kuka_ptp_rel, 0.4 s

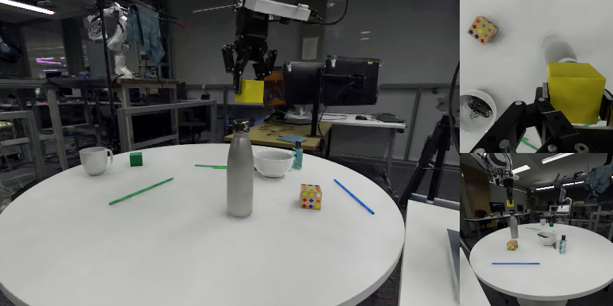R joints -2 -8 10 -123 4 117 32, 512 82 324, 2 2 -100, 43 90 3, 50. Camera 185 591 328, 58 -77 -26, -80 -60 1

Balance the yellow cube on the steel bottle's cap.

PTP_REL {A1 0.34, A2 1.41, A3 0.48, A4 1.31, A5 -0.25, A6 0.04, A7 1.10}
GRIP(10.5)
